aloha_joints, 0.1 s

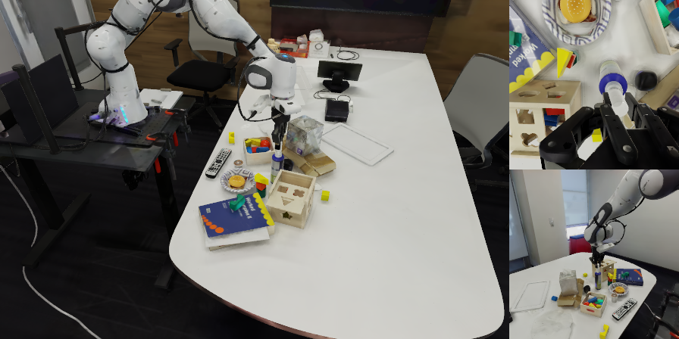R joints 5 46 -17 -94 13 137 -7, 672 -130 196, -2 -5 -100, 19 98 -5, 26. Camera 752 -1228 955, -12 77 -63, 99 16 0
[0.082, 0.798, -0.300, -1.636, 0.232, 2.390, -0.129, 0.30]

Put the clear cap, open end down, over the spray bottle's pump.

[0.043, 0.790, -0.257, -1.667, 0.267, 2.421, -0.180, 0.00]
